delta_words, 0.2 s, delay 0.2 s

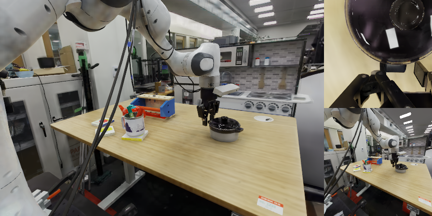R 201 300 724, 0 100 -2, -78 -1 -63, 49. Camera 348, -2 29 96, 100 6 0

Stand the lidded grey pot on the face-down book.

R right 7 down 6 away 6 tipaway 1 cw 1 open 1
